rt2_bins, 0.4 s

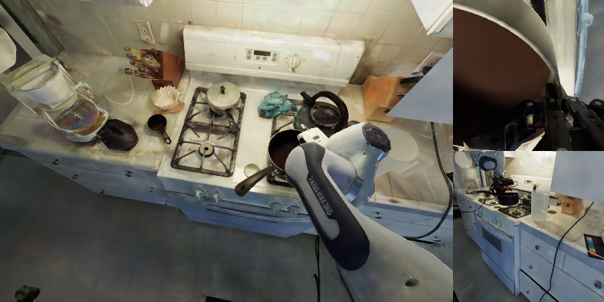R 630 48 122, 10 29 -95, -99 16 -5, 5. Camera 331 209 804, 46 8 -89, 17 -99 0

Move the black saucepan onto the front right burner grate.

0 131 95 116 127 128 135 254
